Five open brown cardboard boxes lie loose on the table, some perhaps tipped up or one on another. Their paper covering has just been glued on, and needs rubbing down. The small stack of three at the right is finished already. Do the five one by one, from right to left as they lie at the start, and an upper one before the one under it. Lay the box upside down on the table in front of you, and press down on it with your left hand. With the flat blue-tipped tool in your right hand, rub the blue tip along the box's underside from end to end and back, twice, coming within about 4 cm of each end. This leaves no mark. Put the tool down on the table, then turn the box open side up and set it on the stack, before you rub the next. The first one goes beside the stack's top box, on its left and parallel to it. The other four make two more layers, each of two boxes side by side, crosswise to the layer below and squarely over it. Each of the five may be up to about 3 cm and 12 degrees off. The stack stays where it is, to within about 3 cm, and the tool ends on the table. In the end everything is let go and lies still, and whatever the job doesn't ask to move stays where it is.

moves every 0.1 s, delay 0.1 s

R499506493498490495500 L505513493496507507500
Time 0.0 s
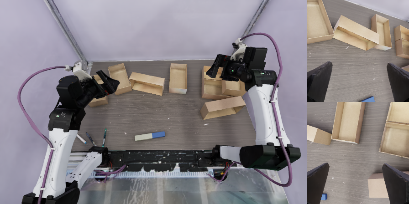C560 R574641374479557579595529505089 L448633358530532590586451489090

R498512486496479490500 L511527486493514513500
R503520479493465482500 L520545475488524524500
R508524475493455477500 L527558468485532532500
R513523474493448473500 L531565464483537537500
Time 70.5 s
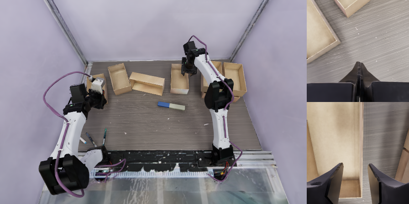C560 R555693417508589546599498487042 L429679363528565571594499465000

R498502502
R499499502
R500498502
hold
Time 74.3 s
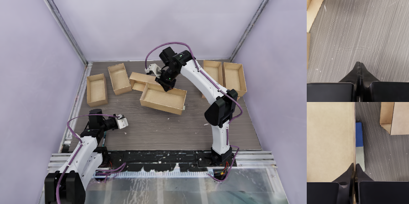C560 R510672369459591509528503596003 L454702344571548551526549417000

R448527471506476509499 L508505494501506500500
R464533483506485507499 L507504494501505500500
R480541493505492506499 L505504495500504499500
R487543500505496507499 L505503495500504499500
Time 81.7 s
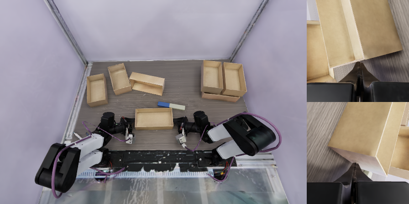C560 R524710340414544527467413536000 L469707342581547535475582448000

R488488499500496502500 L505502490495501500500
R489489496499494502500 L506501489494503499500
R490480494497495501500 L506490487492503499500
R491471493495495500500 L506480486491502499500
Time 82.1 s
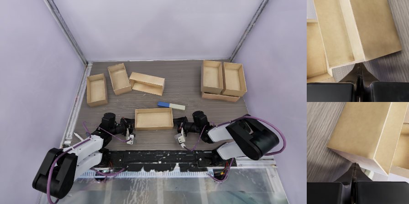C560 R524710340416546527466415539000 L469708341579550536474580446000

R490453494492498503500 L509459488489502495500
R489441496490500506500 L511445491489501490500
R487438494479504512500 L513442492480498483500
R484439490470507518500 L515443491473495476500
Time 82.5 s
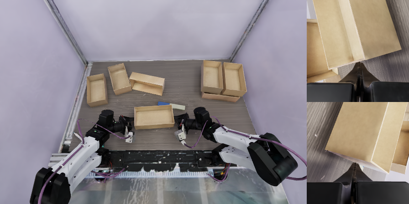C560 R524698341416547529469416545000 L469696340579550535477578442000

R483453488454512523500 L517454492461492468500
R483464487442516527500 L519461493454490462500
R483472486433519529500 L518473491443487461500
R483473487428521530500 L517480490435485462500
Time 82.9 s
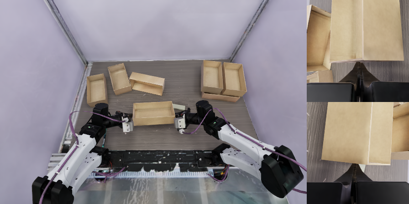C560 R524689341415544530496438578000 L469685340583543535505558418000

R483472488426522529500 L516481491430483465500
R482470489426522529500 L515479490428481467500
R483469490426523528500 L515480490426480469500
R483470490426523528500 L515479490425479470500
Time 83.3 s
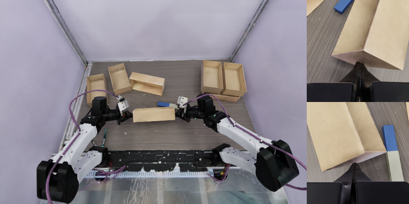C560 R524688341416545531536504593000 L469686341585543531538492408000

R484472490426524526500 L514483492424475472500
R485474490425526524500 L512487493423471475500
R488479491426530516500 L510490492423465481500
R491482492427533509500 L508493492422460487500
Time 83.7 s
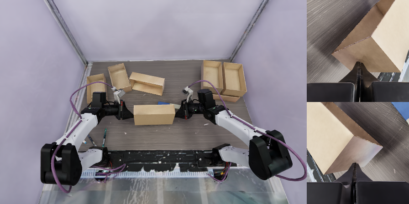C560 R525690341420552529559565548000 L469687342583548527555432451000

R492482492433533500500 L506495494428456495500
R492484492438533491500 L505496495432453502500
R490489496452527490500 L506504495445459505500
R488497498464522490500 L506512495456465506500
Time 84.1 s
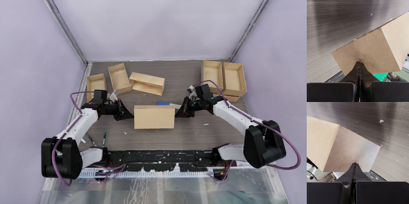C560 R526689340432571518567571478000 L468688341572565525561424524000

R487506501479513497500 L508517502473476501500
R485510507491507503500 L508517511486485497500
R483508512499500509500 L509519514496495494500
R483508514504495512500 L510520515501502493500
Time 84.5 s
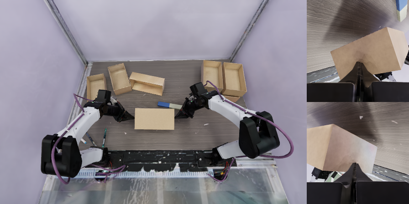C560 R527695340443582510569553451000 L467693341561577522556439556000

R484509515505494513500 L509519514502503493500
R485508515505494513500 L508517514502503493500
R486507509504494511500 L509513508502503493500
R487506504502494510500 L508511504502503493500
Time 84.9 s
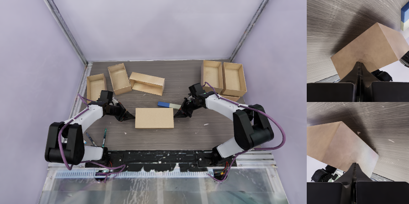C560 R527701344443581511568555452000 L467701345560577521556441558000

R493504499502493510500 L504507502502505492500
R499504497502492511500 L499504502502506492500
R505499493503491512500 L494499500503507491500
R511495492504490511500 L489496499504508492500
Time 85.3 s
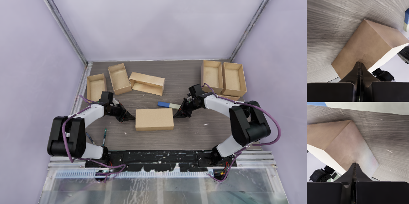C560 R527704345439579510567558454000 L467704345563575518556439557000

R510493502514487508500 L489494500503504496500
R506492513523484505500 L492493500500502499500
R502490517537475505500 L496487500
R500487521548467506500 L496480502
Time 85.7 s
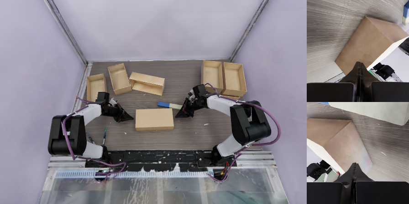C560 R530704346435575512568565466000 L464703344567572517555436554000

R501484524557462506514 L497476504503502500500
R501482526562459506508 L499473505505503500500
R503483527564459505517 L504478511509507499500
R502483527565458505507 L508483515512509499500
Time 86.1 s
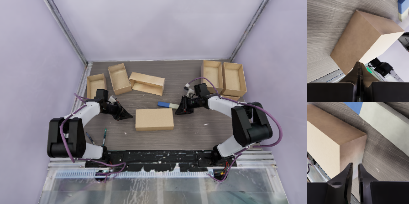C560 R530703352428566522569570520011 L464697345568572517555435552000

R502483526564459504518 L513491515513512500500
R502482526563459504512 L517496514513514501500
R502484525561462504519 L519500516513515501500
R503488523558463504512 L520500518514516501500
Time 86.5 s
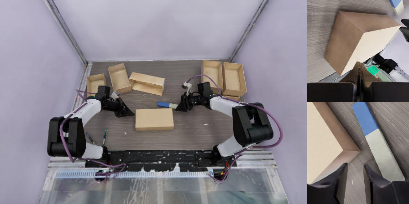C560 R532700359418552526551544574029 L468695348570570517560431540000

R502497520547470504519 L518499519513514500500
R501503516537475504511 L517498517513513500500
R500505511524484504518 L513498514510510500500
R500504507515490504511 L510499511508507500500
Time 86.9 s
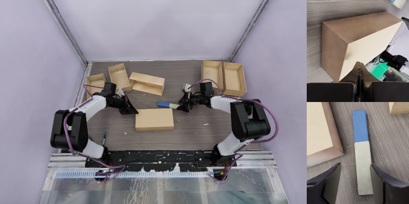C560 R533702363412543522529511595051 L473695350571569513565428525000

R499498506510494504508 L506499510505504500500
R499496504507496504500 L503499509504502499500
R500495502505496503500 L502499509504502499500
R500496501503497503500 L502498508504501499500
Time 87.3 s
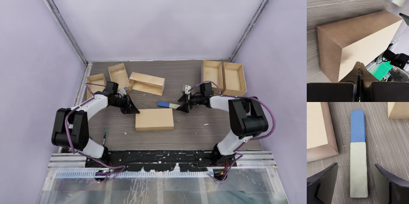C560 R533703365411541521525504597060 L475695351572568512566427521000

R500496500503497503500 L502499508503501500500
R500496500502497503500 L501499507
R500497500502497503500 L501499505
R500498500501498502500 L500500502
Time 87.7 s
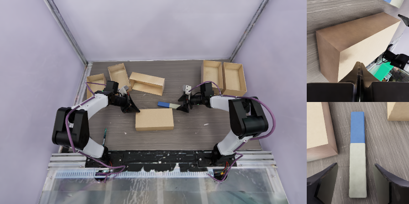C560 R533703365411540521524502597060 L475695352572568513565427519000

hold
R499498500
R499498501
hold
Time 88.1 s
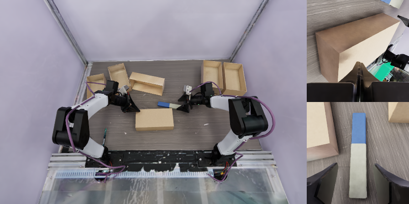C560 R533703364410538520522502598060 L475695353572568514565426518000

hold
hold
hold
hold
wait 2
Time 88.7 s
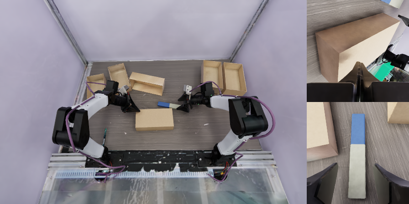C560 R533702365410538520522501598060 L475695353572568514565426518000

hold
R500506502501501500500 L500501500
R499511505502502500500 L500502500501500500500
R498522506 L501505498
R498532504 L501507497
R499534499 L500509495
R500530495500500499500 L499510492
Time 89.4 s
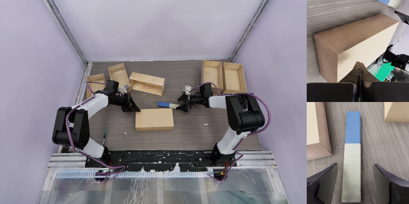C560 R533707367409537521523500597060 L476695353573567515565426516000

R500520496501500499495 L498510491
R500514498502500499495 L498508492
R500511496500500499500 L499506494
R500510494 L499506494
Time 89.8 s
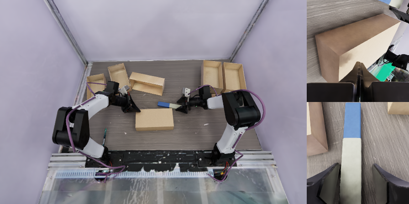C560 R533712367409536521523500597056 L476696353573567515565426516000

R501510492 L499505494
R501510492 L499502496
R501509489496500498460
R502508487494500498460 L500498501
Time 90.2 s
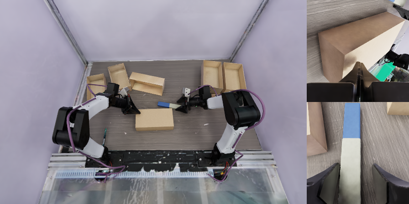C560 R533712368409536521523500597050 L476698351573568513565426517000

R504496486496500494460 L500498501
R506483485498499491471
R509465483508497484471
R511450485520494479471
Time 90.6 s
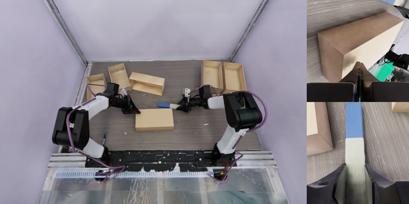C560 R534710365410540520522502597031 L476697351573567514565426517000

R512446482534489471490
R515451477541486465490
R518458474544486461490
R521461475546487459490
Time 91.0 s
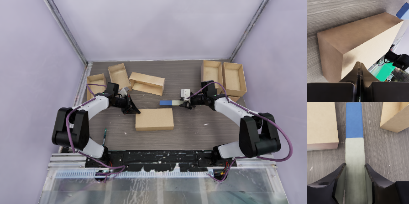C560 R535692361417550526512472595031 L476697351573567514565426517000

R523464474546489459490
R524467473546491461490
R526480465543493463490
R528491459541496464490
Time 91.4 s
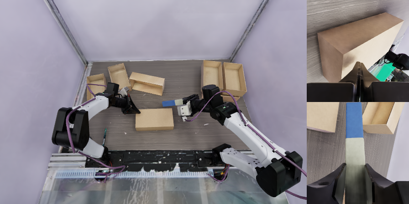C560 R536672350432559544479427566031 L476697351572567514565426517000

R524506460534497471490
R519512465528498477490
R514517482518501485490
R509519493510502491490
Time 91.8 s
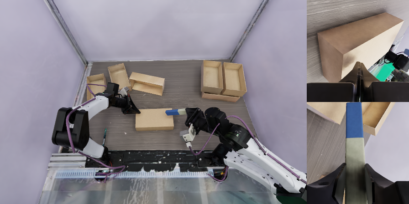C560 R538670333438556554456417534031 L476697351572567514565426517000

R509513504506504495490
R508506508505505497490
R506501508505504498490
R504501508505504499490
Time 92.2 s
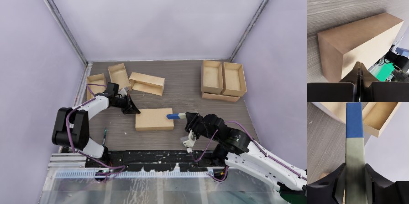C560 R539674331440558555451419531031 L476697351572567514565426517000

R504501507505504499490
R504501507504504499490
R503499507504504500490
R501496505504502501490
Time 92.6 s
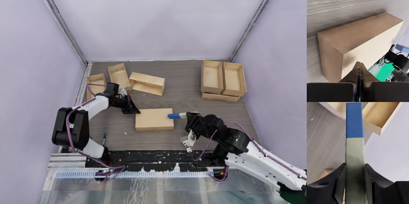C560 R540675332443558557450420532031 L476697351572567514565426517000

R499496504503501501490
R498497502
R498498501
hold
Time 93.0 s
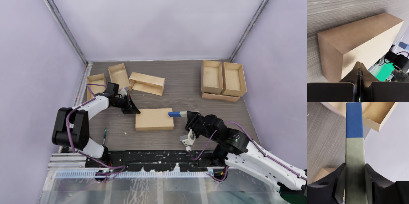C560 R540674333443556560451418530031 L476697351572567514565426517000

hold
R499501499
R499501499
R499501499
R499501499
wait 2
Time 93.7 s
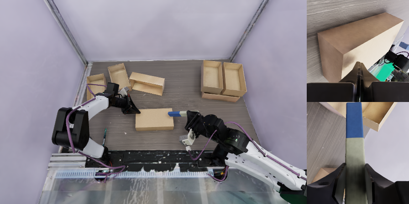C560 R540674333443556561451418530031 L476697351572567514565426517000

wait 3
R498499497501497503490 L500504501
R495499496501495507490 L500508501501500500500
R497503497502497506490 L500510502
R500507500501500505490 L500512503
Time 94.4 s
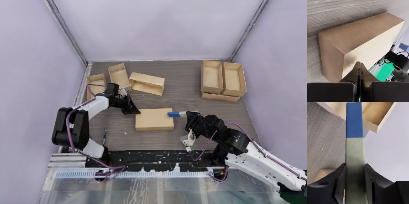C560 R540674333441555559452417528031 L475698351572567514565426517000

R500510501501500503490 L500512504
R500511502 L500513504
R500512499501498503490 L500513503
R501513498501496502490 L499515502499500501500
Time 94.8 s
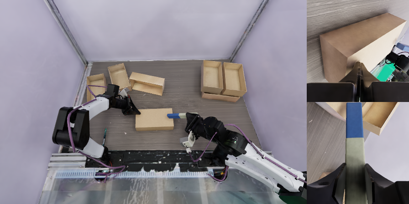C560 R540678332440554559452417528031 L476699351573566515564425516000

R506511500501499502490 L498513501
R511511502501501501490 L497512500497500502500
R500501508502507504490 L496512499497499503500
R489491513503512507490 L496512499497499503500
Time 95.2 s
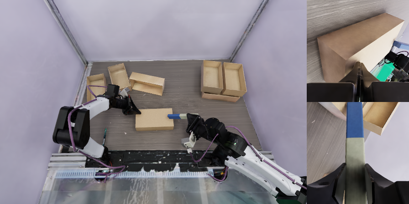C560 R541681333439552560454415527031 L476699351575565515563424515000

R458488510501511505490 L497512499497499503500
R435486509500510504490 L497512499497499503500
R419486507498508501490 L497512499497499503500
R414489505497507499490 L496512499497499503500
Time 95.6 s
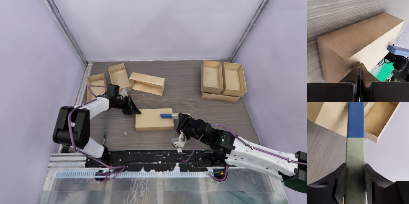C560 R527680333441554560451417527031 L477699351575564515563424515000

R422495503496506496490 L496511498497499503500
R429501499495504493490 L496511498497499504500
R450504497495503493490 L496511498497500504500
R466505496496502494490 L496511498497500504500
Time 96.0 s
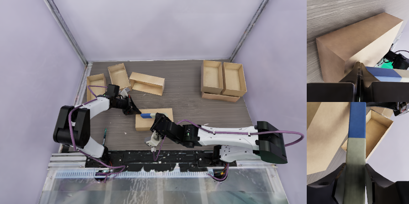C560 R498680335446560559446421530031 L477699351576564514562423515000

R486506497496500495490 L496511498497499504500
R491507496496498497490 L496511498498499505500
R502511495496495500490 L496511498498499505500
R511515494497493501490 L496511498498499505500
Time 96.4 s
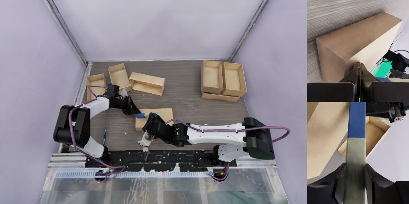C560 R493679335449561561444423531031 L477699352576563514561423516000

R538519492497492502490 L496511498498499505500
R563522490496491501490 L496511498498499505500
R589528487495491496490 L496511498498499505500
R602533486494492492490 L496511498498499505500
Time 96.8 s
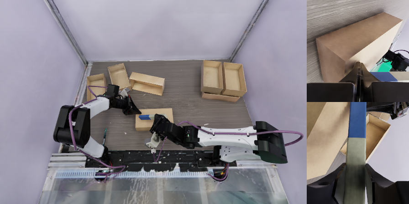C560 R503681333441557558449419528031 L477699352576563514561423516000

R597532487495493493490 L496511498498499505500
R589531487495494495490 L496511498498499505500
R567526490495496496490 L496511498498499505500
R547520493496497497490 L496511498498499505500
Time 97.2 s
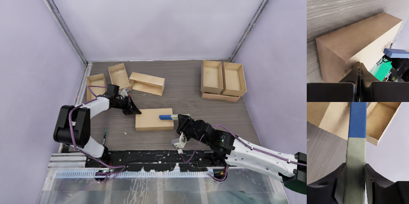C560 R533682333439552559454415526031 L477699352576563514561423516000

R524514495496498497490 L496511498498499505500
R512507498498500499490 L496511498498499505500
R496496504500505503490 L496511498498499505500
R485485510502510506490 L496511498498499505500
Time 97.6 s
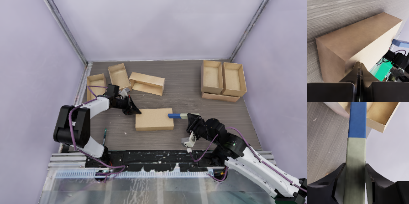C560 R542682334440551561455415527031 L477699352576563514561423516000

R457483509501509505490 L496511498498499505500
R435481509499509504490 L495511498498499505500
R418484506498507501490 L496511498498499505500
R413488505497507499490 L496511498498499505500
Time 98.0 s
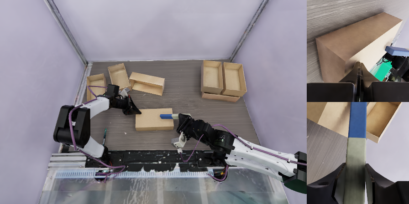C560 R527681333441555560451417528031 L477699352576563514561423516000

R420494503497506496490 L496511498498499505500
R429501499495505493490 L495511498498499505500
R450505497495503493490 L495511498498499505500
R467507496495502493490 L496511498498499505500
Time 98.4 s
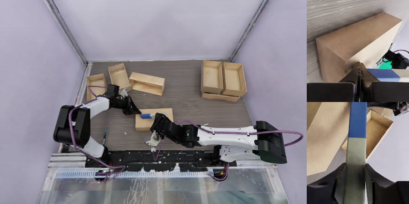C560 R498680335446559560447421530031 L477699352576563514561423516000

R487507496496500495490 L496511498498499505500
R496507496497499495490 L496511498498499505500
R511510495497497497490 L496511498498499505500
R521512494498495498490 L496511498498499505500
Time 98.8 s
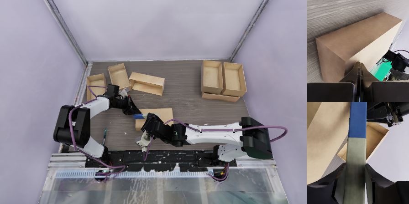C560 R491680335447561559446422531031 L477699352576563514561423516000

R548516493498494499490 L496511498498499505500
R573520491498493498490 L495511498498499505500
R595526490496493495490 L496511498498499505500
R603533488495493491490 L496511498498499505500
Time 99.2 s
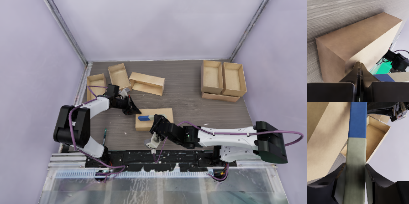C560 R503681333440557557449419528031 L477699352576563514561423516000

R597532488495494493490 L496511498498499505500
R589531488495494494490 L496511498498499505500
R568527491495496495490 L496511498498499505500
R548521493496498496490 L496511498498499505500
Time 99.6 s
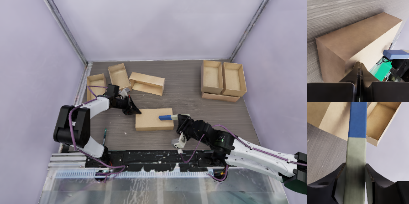C560 R533682333439552559454415526031 L477699352576563514561423516000

R523516492496497497490 L495511498498499505500
R510512492496497498490 L495511498498499505500
R506506494496499498490 L495511498498499505500
R506501496495501497490 L495511498498499505500
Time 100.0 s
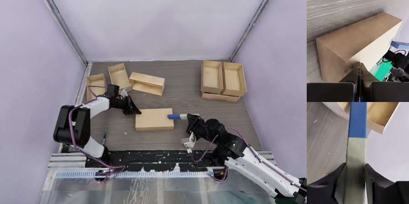C560 R542683333439551561454415526031 L477699352576563514561423516000

R505492496495500498490 L495508497497499506500
R504482497496500498490 L495505496497499506500
R503473498 L495499496496499506500
R501466498 L495494495496499506500
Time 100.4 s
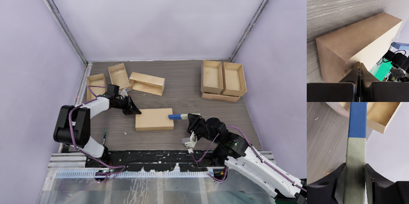C560 R543680333440554560453416528031 L477699352576563514561423516000

R501467498 L495488497497499505500
R501472498499500501490 L496484498499500504500
R502482499 L497482500501500503500
R502489499 L498481503503501502500
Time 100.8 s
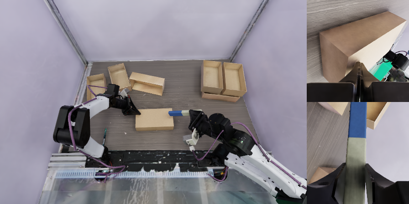C560 R542670333440553560454416527031 L476699350573567512564426521000

R502494499 L500480505505501501500
R501495498 L501480507506501499500
R501495498 L502480508507501499500
R501494499 L503480508507502498500
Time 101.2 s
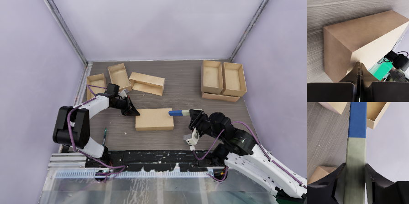C560 R543669333440554560453416528031 L475699349571570510566429523000

R501494499 L503480509507502498500
R501493499 L503480509508502498500
R500494499 L503482508507502498500
R500497499 L502488505505501498500
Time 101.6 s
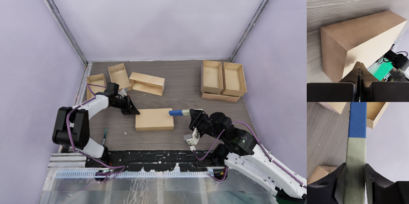C560 R543668333440553560453416528031 L475697350571569512566428521000

L502495502
hold
hold
hold
